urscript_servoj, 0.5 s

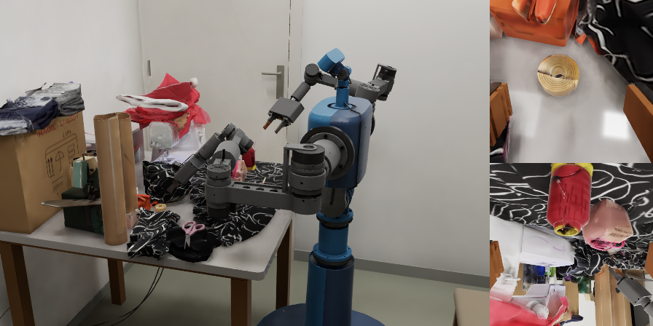R joints 14 -7 -103 -49 -73 -54, 385 -435 165, 40 66 -64, -85 52 0, 68. L joints -1 83 -83 -49 86 -85, 535 158 102, 67 10 -74, 14 -99 0, 53. Camera -337 1655 812, 35 -87 -34, -93 -38 0
servoj([0.2432, -0.1214, -1.7930, -0.8560, -1.2689, -0.9446]) # right
rq_move(0) # right
servoj([-0.0158, 1.4484, -1.4418, -0.8505, 1.5029, -1.4858]) # left
rq_move(57) # left

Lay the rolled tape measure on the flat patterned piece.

servoj([0.0915, 1.5866, -1.1747, -0.7389, 1.4998, -1.5422]) # left
rq_move(56) # left
